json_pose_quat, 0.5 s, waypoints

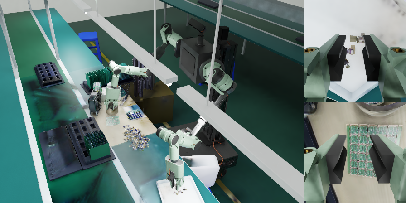R 600 -123 95, 20 -12 -97, -97 11 -22, 25. L 424 690 75, -5 6 -100, 55 -83 -8, 19. Camera 867 1535 1282, -28 -78 -56, -94 34 0
{"right": {"position": [0.600, -0.123, 0.095], "rotation": [0.038, -0.656, 0.746, -0.111], "gripper": 0.025}, "left": {"position": [0.424, 0.690, 0.075], "rotation": [0.038, -0.958, -0.285, 0.014], "gripper": 0.019}}

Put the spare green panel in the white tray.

{"right": {"position": [0.609, -0.125, 0.065], "rotation": [0.038, -0.655, 0.746, -0.112], "gripper": 0.027}, "left": {"position": [0.428, 0.683, 0.088], "rotation": [0.025, -0.966, -0.257, -0.007], "gripper": 0.020}}
